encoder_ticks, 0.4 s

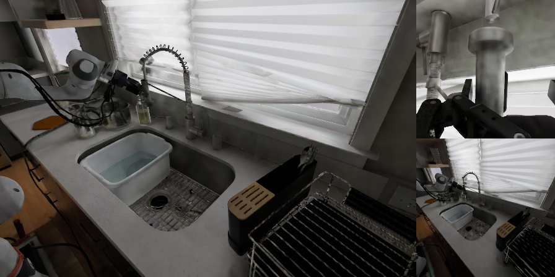R joints -91 -58 102 -90 8 139 64, 711 328 217, 70 -44 -57, 53 85 0, 84. Camera 156 -567 560, 63 57 -52, 66 -75 -2
1014,1390,3212,1028,2137,3627,2782,84

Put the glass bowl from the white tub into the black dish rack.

1155,1417,3129,941,2150,3571,2794,84
